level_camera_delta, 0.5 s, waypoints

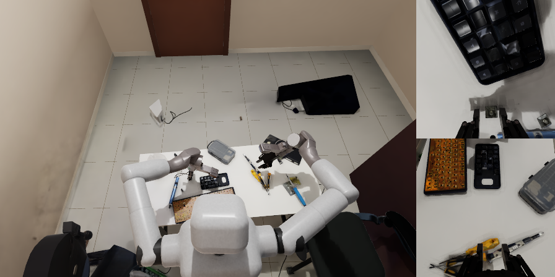R 257 1165 575, -61 79 -10, -16 1 99, 28. L -135 1276 555, -15 99 4, -22 0 -98, 29. Camera 1296, -2 84 54, 100 2 0

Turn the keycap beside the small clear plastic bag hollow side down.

R500500500500500500501 L495500500485500434501
